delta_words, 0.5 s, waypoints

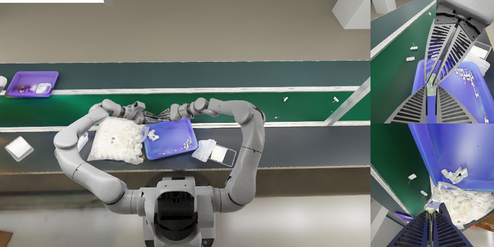R -141 1142 764, -77 61 19, -3 26 -97, 7. L -160 1166 759, 74 64 19, 29 -4 -96, 17. Camera 1326, 1 85 53, 100 -1 0

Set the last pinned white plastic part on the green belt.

R left 20 up 23 near 9 tipaway 0 close 7 L up 1 close 17
